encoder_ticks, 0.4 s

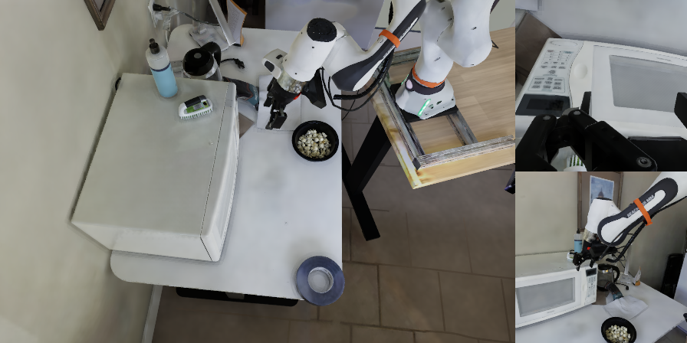R joints 14 3 -2 -126 -14 148 31, 606 108 351, 32 -5 -95, 17 98 1, 80. Camera 782 720 1275, -10 -43 -90, -97 23 0
2203,2077,2023,611,1893,3728,2401,80

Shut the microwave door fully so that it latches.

2204,2032,2022,564,1866,3736,2433,89
